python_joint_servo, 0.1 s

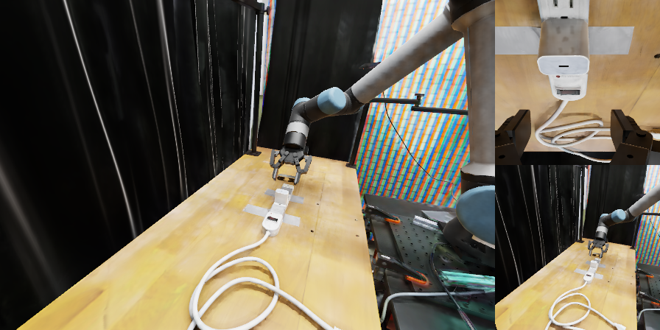R joints -214 -68 112 -104 -54 -314, 510 -13 123, 0 71 -71, -100 0 0, 58. Camera 411 588 423, 33 -85 -40, -92 -38 4
arm.servo_j([-3.743, -1.196, 1.951, -1.808, -0.950, -5.486])
arm.gripper.move(0.058)

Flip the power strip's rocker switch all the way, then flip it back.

arm.servo_j([-3.730, -1.196, 1.961, -1.831, -0.947, -5.471])
